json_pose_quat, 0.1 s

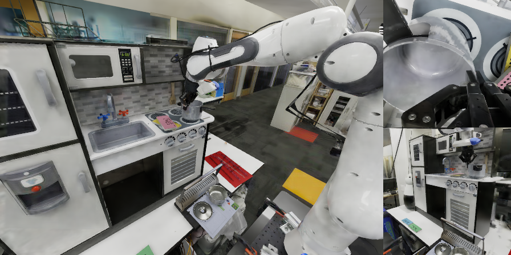R 687 47 603, 29 5 -96, -23 97 -2, 5. Camera 79 524 907, 66 -58 -48, -63 -77 6
{"arm": {"position": [0.687, 0.047, 0.603], "rotation": [0.146, -0.117, 0.982, 0.007], "gripper": 0.005}}

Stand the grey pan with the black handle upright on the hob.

{"arm": {"position": [0.700, 0.056, 0.604], "rotation": [0.155, -0.118, 0.981, 0.019], "gripper": 0.000}}
